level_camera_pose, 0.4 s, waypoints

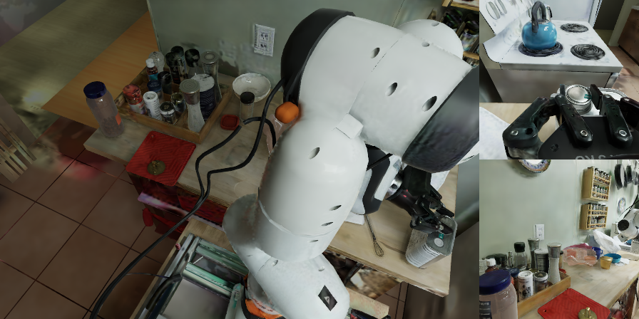R 507 731 336, 83 37 -42, -44 -4 -90, 43. Camera 878, 0 81 58, 100 0 0
R627683334583537458456496410043

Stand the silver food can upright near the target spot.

R631686333585535459457500410020
